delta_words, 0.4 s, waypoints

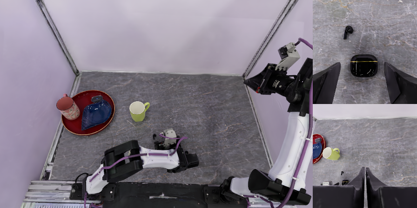R 345 509 430, -36 40 84, 91 35 22, 0. L 54 893 321, -25 50 83, 96 1 28, 73. Camera 939, 1 84 54, 100 -1 0

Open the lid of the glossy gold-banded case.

R right 0 tipaway 0 L right 3 down 27 away 1 cw 1 open 1
